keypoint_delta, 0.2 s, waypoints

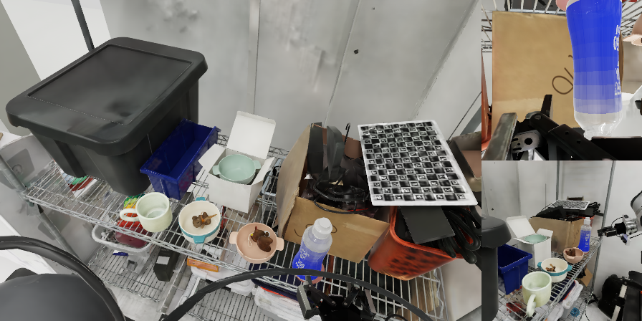R 213 660 294, 2 33 94, -100 -4 4, 88. Camera 800, 1 70 71, 100 -2 0

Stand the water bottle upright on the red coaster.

R494497497494497505493500497
